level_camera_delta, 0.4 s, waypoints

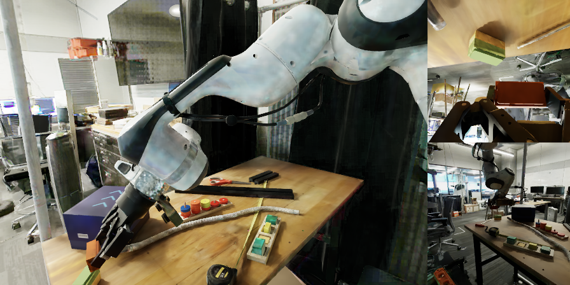R -275 349 422, -61 72 -33, 46 -2 -89, 63. Camera 471, -1 25 97, 100 5 0

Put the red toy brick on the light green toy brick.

R509491503507543482460
